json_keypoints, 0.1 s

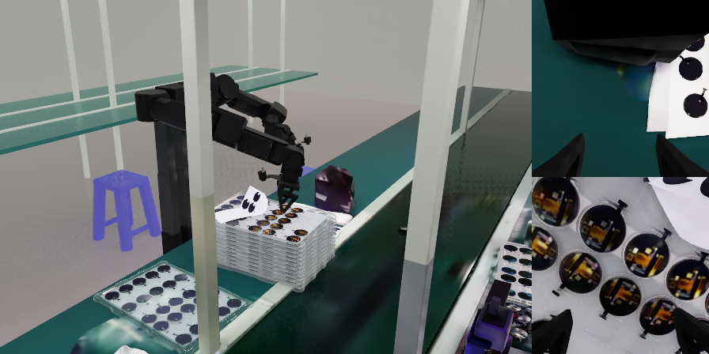R 592 -202 217, -17 -14 -98, -56 83 -2, 77. L 356 317 166, 51 8 -86, 18 -98 1, 56. Camera 1376 -1470 861, -52 78 -34, 83 56 0
{"right": {"points": [611.4, -185.8, 334.1, 618.7, -242.7, 218.0, 564.4, -162.1, 215.8]}, "left": {"points": [295.6, 306.6, 269.3, 363.0, 279.3, 166.6, 349.7, 353.9, 165.9]}}

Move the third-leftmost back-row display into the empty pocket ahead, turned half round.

{"right": {"points": [599.4, -198.1, 362.2, 610.0, -251.9, 244.4, 565.0, -162.8, 241.9]}, "left": {"points": [295.8, 306.6, 269.3, 363.3, 278.8, 166.6, 349.8, 354.3, 166.0]}}
